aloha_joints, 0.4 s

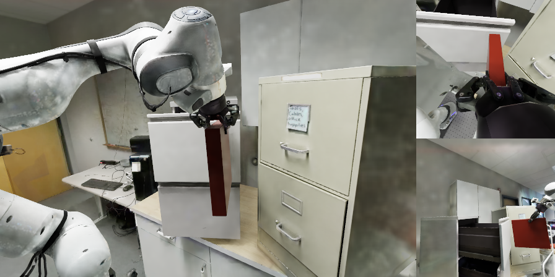R joints -13 -42 -26 -118 18 103 117, 349 -236 612, 62 24 -75, 40 -91 4, 41. Camera -185 -549 738, 81 53 -24, 54 -84 -5
[-0.229, -0.725, -0.457, -2.064, 0.308, 1.800, 2.048, 0.50]

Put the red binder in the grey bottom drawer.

[-0.209, -0.716, -0.495, -2.060, 0.359, 1.775, 2.021, 0.01]
